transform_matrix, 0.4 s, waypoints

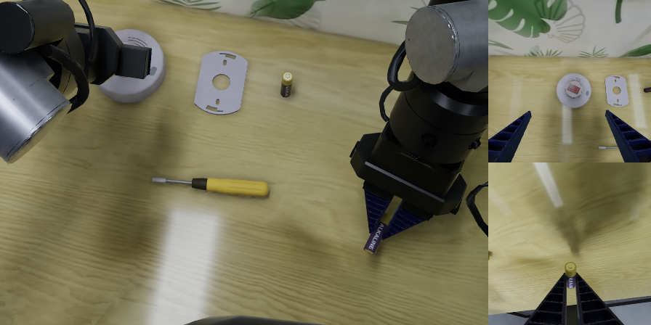R 353 -124 59, -33 13 -94, -38 -93 0, 13. L 499 223 162, 59 -3 -81, -5 -100 0, 103. Camera 123 10 885, 33 4 -94, 11 -99 0
right matrix: 0.868 -0.375 -0.325 0.353 -0.351 -0.927 0.133 -0.124 -0.352 -0.002 -0.936 0.059; gripper: 0.013
left matrix: 0.804 -0.052 0.593 0.499 -0.044 -0.999 -0.028 0.223 0.593 -0.004 -0.805 0.162; gripper: 0.103

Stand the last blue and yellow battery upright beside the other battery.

right matrix: 0.956 -0.287 0.063 0.399 -0.290 -0.956 0.047 -0.104 0.046 -0.064 -0.997 0.074; gripper: 0.000
left matrix: 0.804 -0.053 0.593 0.499 -0.045 -0.999 -0.028 0.223 0.593 -0.004 -0.805 0.162
